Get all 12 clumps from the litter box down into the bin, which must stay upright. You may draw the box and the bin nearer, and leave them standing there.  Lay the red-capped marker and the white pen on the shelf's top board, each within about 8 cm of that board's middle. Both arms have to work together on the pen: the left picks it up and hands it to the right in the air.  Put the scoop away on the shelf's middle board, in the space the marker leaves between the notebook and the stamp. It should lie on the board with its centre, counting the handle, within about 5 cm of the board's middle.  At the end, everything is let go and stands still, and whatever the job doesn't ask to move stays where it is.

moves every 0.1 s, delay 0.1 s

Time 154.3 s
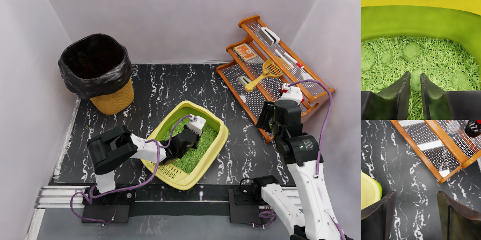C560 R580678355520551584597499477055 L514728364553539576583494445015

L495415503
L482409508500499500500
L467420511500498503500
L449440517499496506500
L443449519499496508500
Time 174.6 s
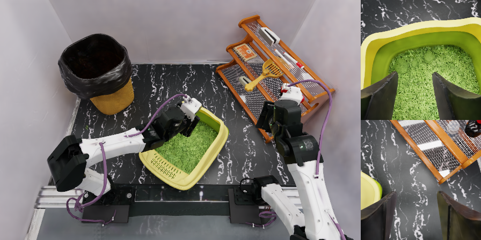C560 R580678355520551584597499477055 L506699365559542569575505434048

L506506495501499497500
L502506495
L501507495
L500508494
L500509494
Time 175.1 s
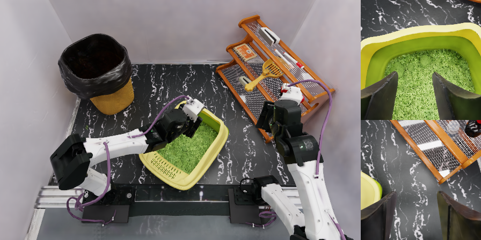C560 R580678355520551584597499477055 L508699365559540570575504434048

L500508495
L500503498
hold
hold
hold
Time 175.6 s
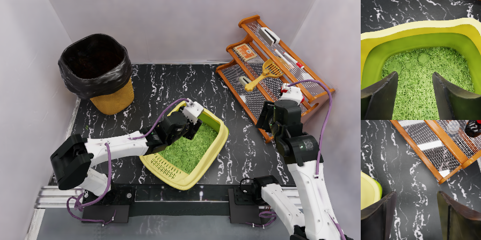C560 R580678355520551584597499477055 L508701364559540570575503434048

hold
hold
L503514503502501501500
L507528508503502501500
L513548514506504502500
L518558518508506502500
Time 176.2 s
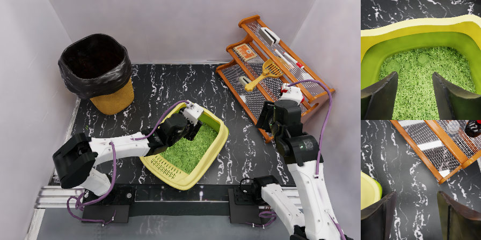C560 R580678355520551584597499477055 L509707364559540570575503434048

L521555521511507500500
L525545523512508497500
L524522525512507495500
L522506524510505493500
L521493522509504493500
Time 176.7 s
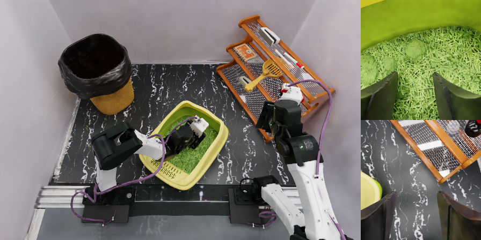C560 R580678355520551584597499477055 L514734368560542568571512431048

L522488521508503493500
L522490521506503494500
L519494521505502496500
L516497519504502497500
L513500518503502499500
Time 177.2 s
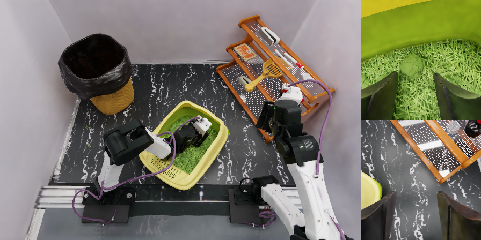C560 R580678355520551584597499477055 L519736373563535569571511430048

L509500514503502500500
L506500511502502501500
L503500508501502502494
L502500508501502502494
L502501507501502502488
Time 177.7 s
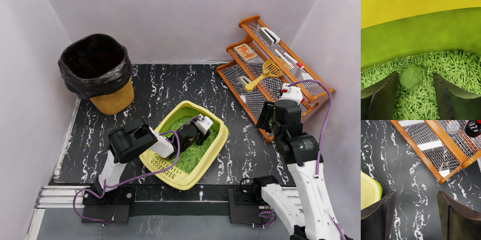C560 R580678355520551584597499477055 L522736375563532570571510431047

L502500507501502502488
L502500507501502502488
L501500504500502502488
L497493496500502501488
L493486489500501500488
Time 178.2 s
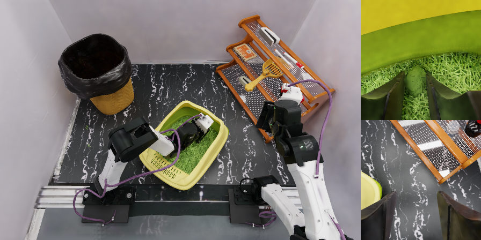C560 R580678355520551584597499477055 L522737377564533569570512430027

L487478484500501500488
L481471479500500500494
L482468481500500498494
L486469484501500497494
L491480488501500498504
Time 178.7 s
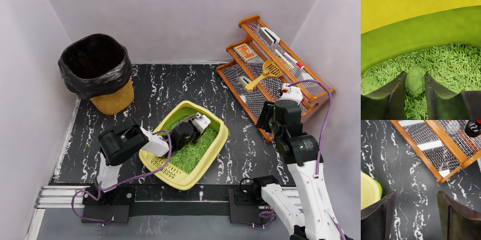C560 R580678355520551584597499477055 L517731374564534569570513429025

L493491489
L495496491
L496495491
L497494492
L497493492
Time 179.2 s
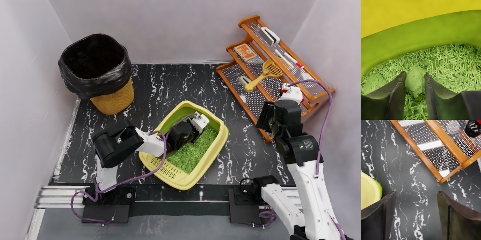C560 R580678355520551584597499477055 L516729373564535569569513429025

L499492493
L501490496
L501493499
L499498501
L498501502
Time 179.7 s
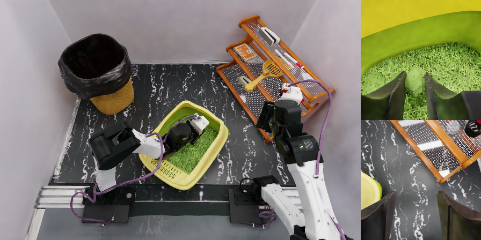C560 R580678355520551584597499477055 L516727371565533568569513428025

L499501501
hold
hold
hold
hold
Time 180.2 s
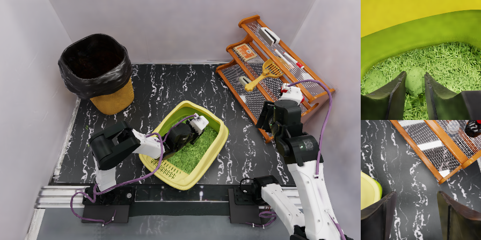C560 R580678355520551584597499477055 L515727371564533569569513429025

L496485496497498499500
L491469492496497499500
L484444486493495498500
L479426482491493498500
L470422489491492499500
L464425498491491500500
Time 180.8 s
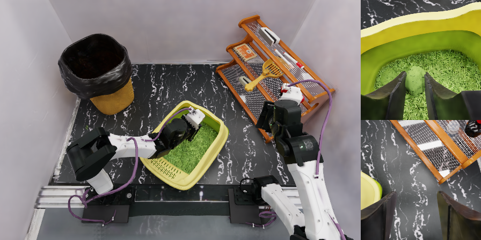C560 R580678355520551584597499477055 L511708367563532571573506432025

L454436510493491501500
L447445519494490502500
L444447526495490501500
L447442525497492499500
L450437524498494498500
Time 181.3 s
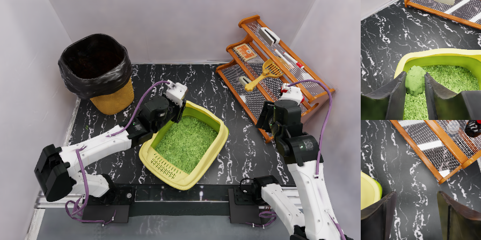C560 R580678355520551584597499477055 L494678373554528579582500443025

L449436524499495497500
L444444527500495497500
L439454530500494498500
L433469533500493499500
L432477536501493500500
